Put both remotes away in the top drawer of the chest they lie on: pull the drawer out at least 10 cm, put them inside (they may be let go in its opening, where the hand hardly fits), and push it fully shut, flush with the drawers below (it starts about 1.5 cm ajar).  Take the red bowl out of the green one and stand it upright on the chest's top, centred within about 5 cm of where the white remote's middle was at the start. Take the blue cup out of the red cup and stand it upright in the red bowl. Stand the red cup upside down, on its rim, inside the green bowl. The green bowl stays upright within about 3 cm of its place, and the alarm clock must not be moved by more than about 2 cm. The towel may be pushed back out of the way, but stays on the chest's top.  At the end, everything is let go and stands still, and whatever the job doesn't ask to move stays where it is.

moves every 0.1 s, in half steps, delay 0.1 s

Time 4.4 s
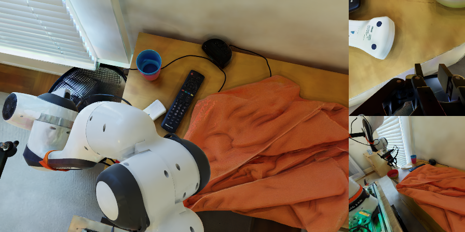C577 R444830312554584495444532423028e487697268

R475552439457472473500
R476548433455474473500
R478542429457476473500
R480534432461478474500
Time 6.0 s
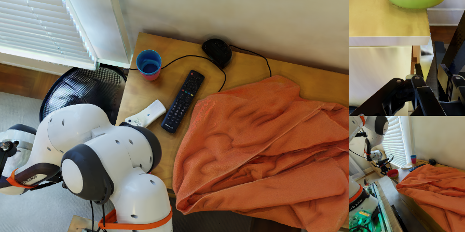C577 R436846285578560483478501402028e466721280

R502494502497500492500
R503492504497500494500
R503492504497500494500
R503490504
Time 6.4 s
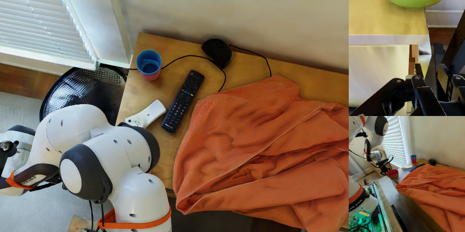C577 R436846284579559483478501402028e465721280

R501492504
R501494504
R500496502
hold
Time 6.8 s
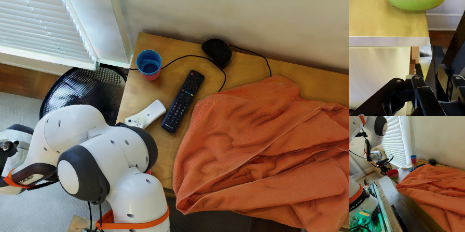C577 R436845284580558482478500402028e464721279

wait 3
R516510497
R532522495
R543530491
R549538488
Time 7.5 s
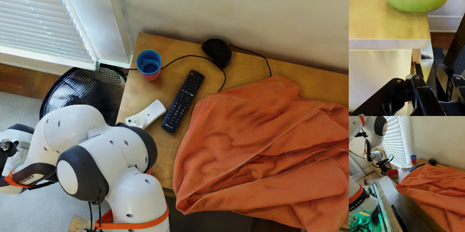C577 R438846284581556482478500402028e464722279

R545542488
R541542491503496506500
R532532495503496506500
R524524500505496505500
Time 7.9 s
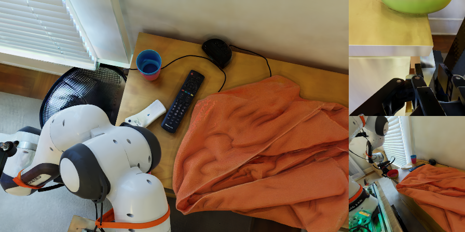C577 R443849282581555480477498403028e465722280

R510518474502502514500
R495514446499506520500
R493510446499506518500
R486504419496510525500
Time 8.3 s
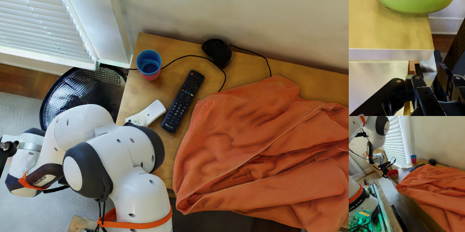C577 R445851280580557479477497403028e468722280

R483500399493514530500
R486500407495514527500
R485496401493516532500
R486494407495516529500
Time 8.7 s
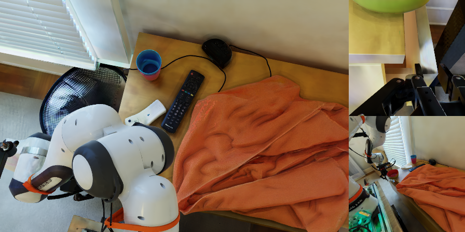C577 R443851273573564475474491404028e473718280

R487492413497516529500
R492492428498514523500
R493490436499512520500
R494490442499512518500
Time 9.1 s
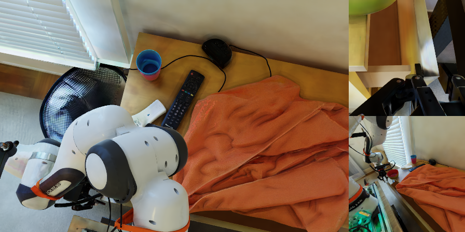C577 R442851264564570469471485406028e480715279

R495488446499510518500
R495488448499510516500
R495486448501510516500
R495486450500510514500
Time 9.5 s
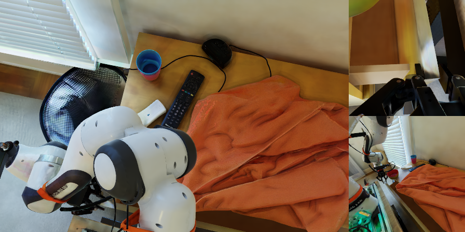C577 R441851261558574466469482407028e484713278

R495486450500510514500
R496484454500508512500
R497486460500508510500
R498486466501506508500
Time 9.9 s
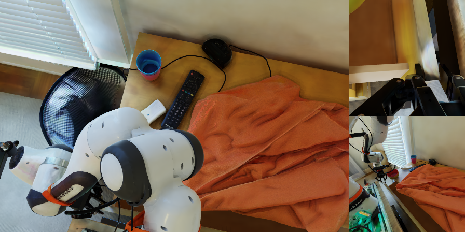C577 R441851257553577464467480408028e487712278

R497486472501504506500
R498488474503504504500
R496488474
R496488476
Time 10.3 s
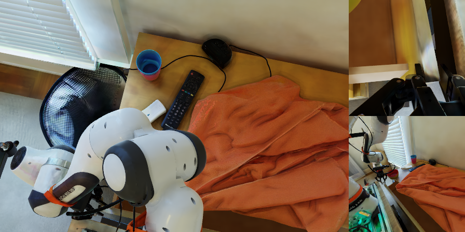C577 R441851256552577464467479408028e488711277

R496488478
R497490482
R498492486
R499494492
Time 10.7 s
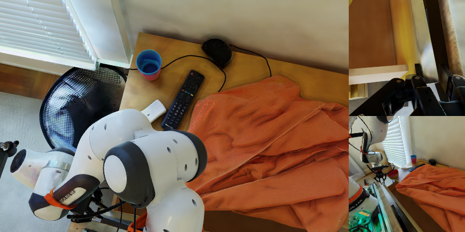C577 R441850254551578464466480408028e489710277

R497498496
hold
hold
hold
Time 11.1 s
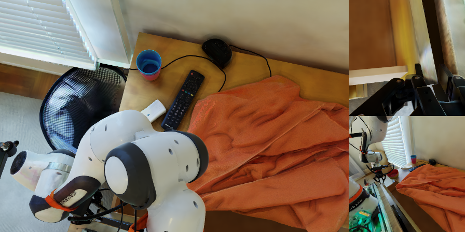C577 R441849253551578464465480408028e490709276

hold
R487458520497494507500
R477416541494488511500
R486386573491476518500
R508374604490466522500
R541386629490458526500
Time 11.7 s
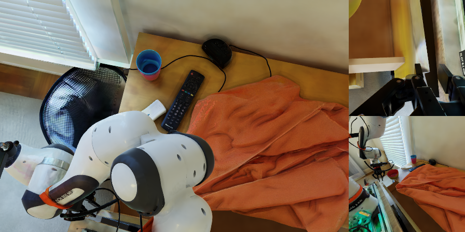C577 R436839257546581463471474408028e493704272

R561400640491456528500
R567422628490460526540
R564438613492462522540
R556450600491466520540
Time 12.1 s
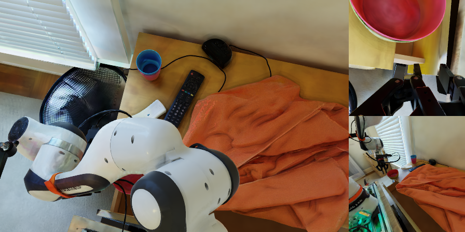C577 R442825275540586469493469405035e503694263

R537464575494472513531
R538468581496472513522
R544468588496470515514
R552466601497468517506
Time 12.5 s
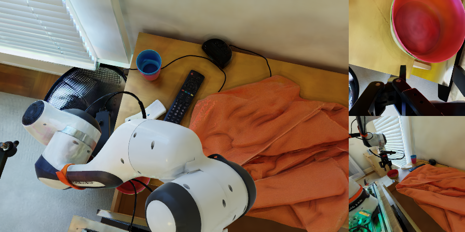C577 R447821284535589470508466407067e510691257

R548472591498474514500
R554476592500474514500
R557480594501472516500
R560482601501468518500
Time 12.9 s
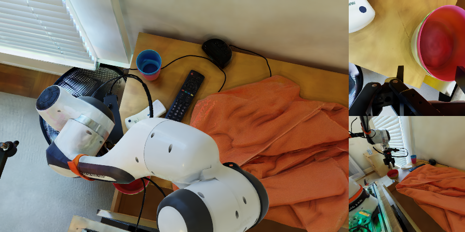C577 R454817294532591473522465409070e514690254

R550486589501474516500
R550490591501474518500
R553494592501474520500
R558496600500472524500
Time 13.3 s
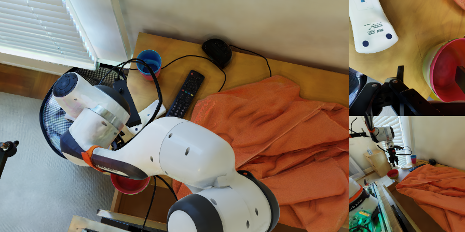C577 R462815303529593476535467412070e519691251

R548498587501476520500
R552502588500476522500
R556506590502474522500
R564508599502472524500
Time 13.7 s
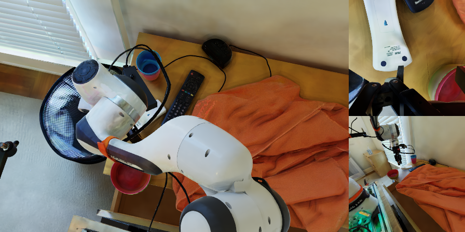C577 R469814312524595479547470417070e524692249

R555510586501478520500
R562514587501478520500
R564516588501476520500
R571518595502472522500
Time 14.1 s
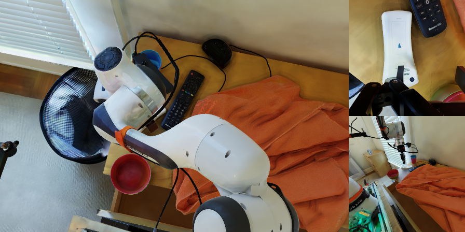C577 R477814321518597481558474423070e529696248

R561518583501478518500
R565520582501478520500
R569524583501476520500
R577524590504472522500
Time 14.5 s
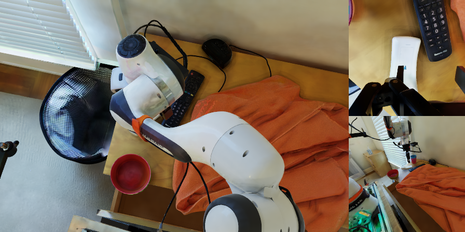C577 R485814330512598483568480430070e533700248

R566524578503478518500
R570528577503478518500
R573530579503478518500
R579532584503476520500
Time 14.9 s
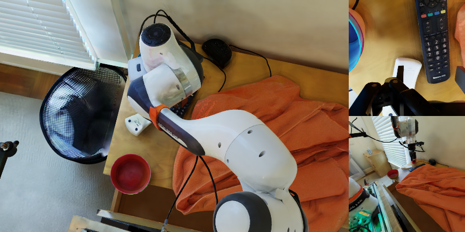C577 R493815339506599485577486438070e537705248

R572532575503480516500
R567534568501480516500
R557534559500482514500
R554532554500484512500
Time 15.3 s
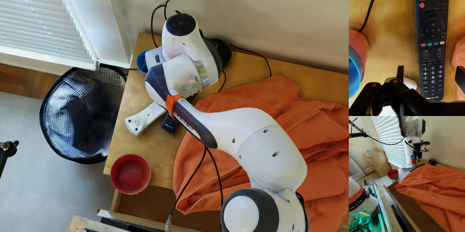C577 R501816346500599487583493444070e540709249

R549532548499486508500
R544530541497488507500
R538530534497490505500
R537530528497492505500
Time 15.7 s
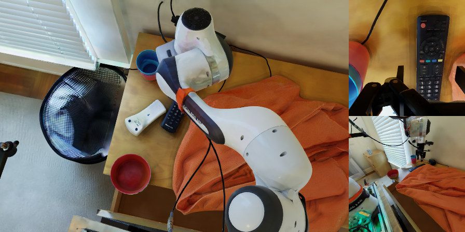C577 R506817352495599489587499450070e542714250

R537528524494492503500
R538528522494492503500
R538528522494492503500
R533528517494494503500
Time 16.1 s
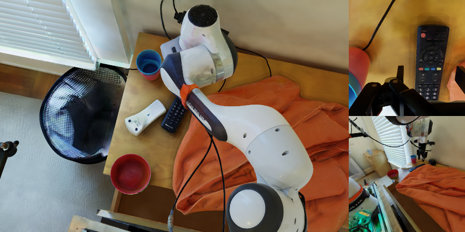C577 R508818355494599490588501452070e542716251

R528528511494496501500
R526528508492496501500
R523526504492496499500
R523526504494496499500
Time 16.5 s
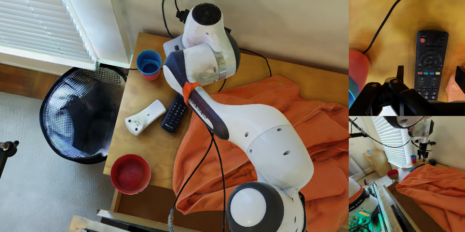C577 R509818356493599490589502454070e542717252

R523524504494498499500
R519522505
R515516505
R509508505
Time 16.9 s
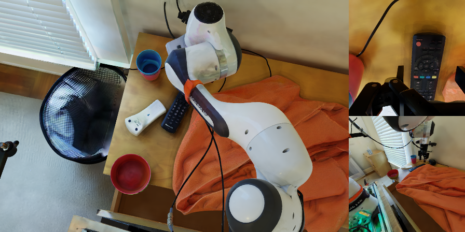C577 R511821357493599488589500454070e542719253

R503500504
R500496500
R500496498
R500496498
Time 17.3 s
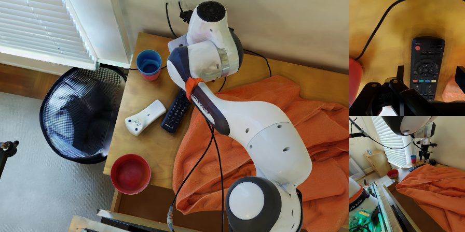C577 R512822357493599487589501454070e542720254

R502496498
R502496498
R502496498
R502496498
R502496498
R502496498
R501496496
R501498496
R501498496
R501500496
R501500496
hold
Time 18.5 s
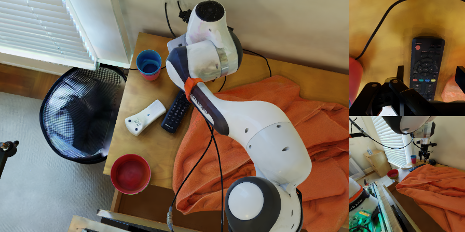C577 R512821357493599487589500455070e542720254

hold
hold
hold
hold
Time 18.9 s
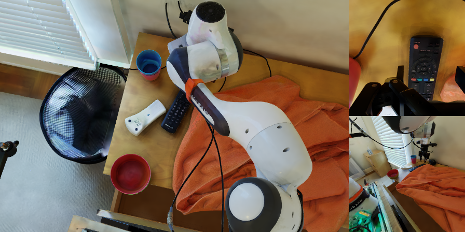C577 R512821357493599487589500455070e542719254

hold
R498522498
R497540494500504500500
R499552492
R497550496
R496548501
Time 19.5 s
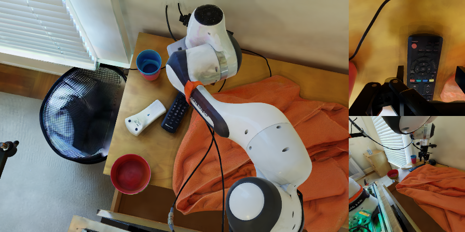C577 R513824355495599486589498454070e542720254

R493544505
R491542508503504504500
R490540510
R490540510
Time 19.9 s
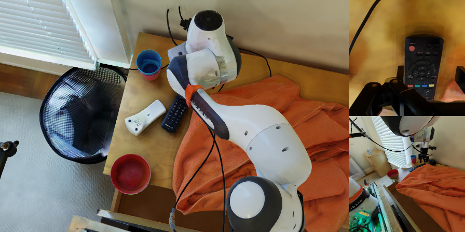C577 R513828354495599486588498453070e543721254

R490538512
R490538512
R490536512
R490530512
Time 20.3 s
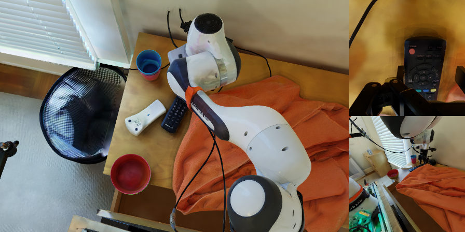C577 R513831353494599486588498452070e543722254

R490524512
R490520514
R492518514
R492518514
R492518514
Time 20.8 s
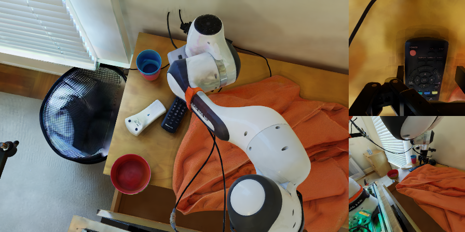C577 R512833353494599486588499452070e543723254

R492516512
R496512511
R499506508500500502460
R501502508500500502460
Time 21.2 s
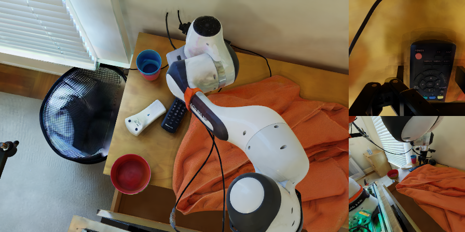C577 R511835354493599487588500452069e543724255

R503498504500500500460
R502498502500498500460
R502498498500498500460
R500498498500498500460
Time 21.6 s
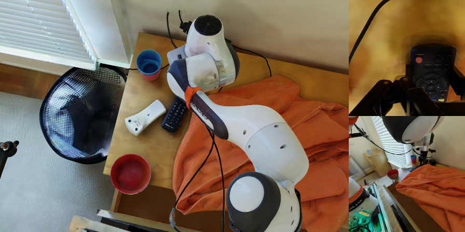C577 R511835355493599487587500451051e543725255

R500498498500498500460
hold
hold
hold
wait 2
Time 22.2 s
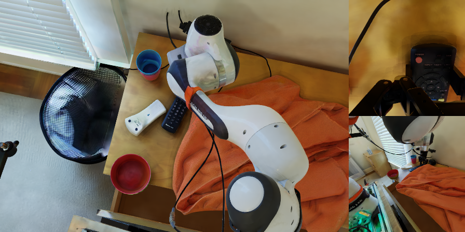C577 R511835355493599487588500452051e543724255

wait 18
R512458474491506495490
R524416451484512491490
R521394411475518486490
R514384380471522483490
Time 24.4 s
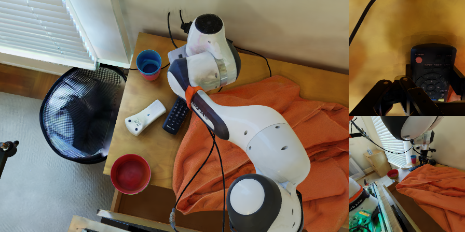C577 R513831352494599484587497451051e543721254

R500410370470522481490
R492438371473520482490
R485458381477518484490
R486472409482514489490
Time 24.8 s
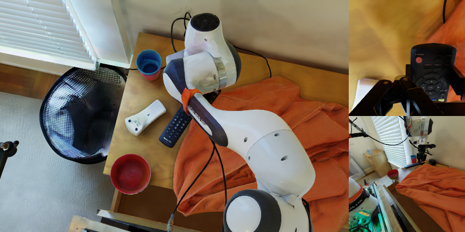C577 R513818336499596472582484444051e541709247

R487476411482514491490
R484478409482514491490
R481478402482516489490
R484478418486512490490
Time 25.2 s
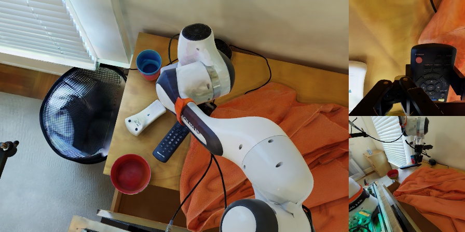C577 R511816323502593464578476442051e540703243

R481478416486512490490
R479480414486512490490
R476480407484514491490
R479482425486512492490
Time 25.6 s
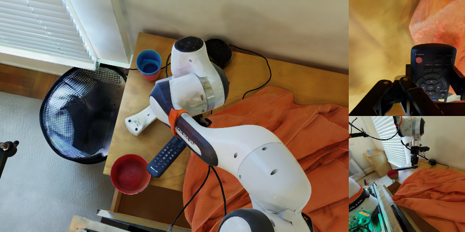C577 R508816310504590457573469440051e538698239

R479482425486512490490
R477484423488514490490
R471484416486516488490
R476484431488514490490
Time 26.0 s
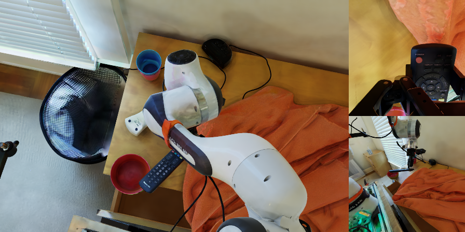C577 R505816297505587451569461439051e536694235

R476484431490516488490
R474484429490518488490
R468486422489520486490
R473488438492518487490
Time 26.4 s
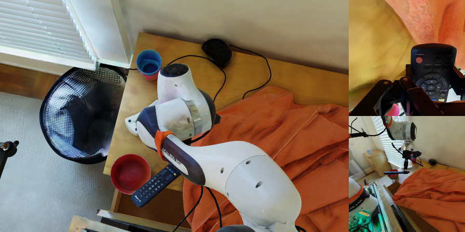C577 R501816285506583444562453437051e534690232

R471492438491522485490
R469494436493526483490
R464496435495528483490
R462500433496534478490
